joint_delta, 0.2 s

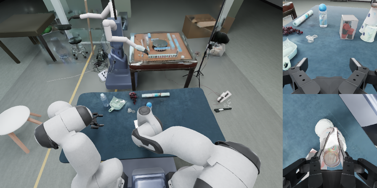R joints 20 -16 23 -154 10 139 115, 296 16 186, -1 1 -100, -82 58 1, 36. L joints 25 22 16 -130 -60 99 110, 428 376 132, 26 -84 -47, -96 -29 0, 85. Camera -67 17 1117, 63 2 -78, 1 -100 -2

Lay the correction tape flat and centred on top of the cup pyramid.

R501500500500500500500524
